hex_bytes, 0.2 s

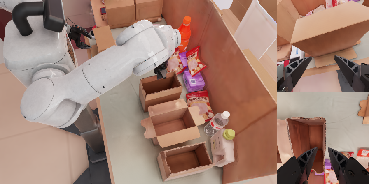R 106 785 573, -5 100 3, -28 -4 96, 34. L -321 904 928, 64 74 21, 10 19 -98, 83. Camera 993, 0 86 51, 100 0 0

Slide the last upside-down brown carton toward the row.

8058037BC8008008009EB80C80281A7F6811754152
